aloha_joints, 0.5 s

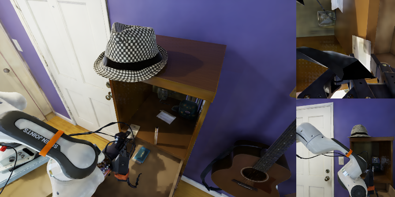R joints -95 30 30 -113 69 109 135, 441 -445 -367, 88 40 -24, -23 -9 -97, 29. Camera 255 -813 202, 50 59 -64, 76 -65 1
[-1.659, 0.522, 0.525, -1.971, 1.200, 1.899, 2.362, 0.33]

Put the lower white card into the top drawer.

[-1.642, 0.496, 0.535, -1.988, 1.231, 1.943, 2.359, 0.00]
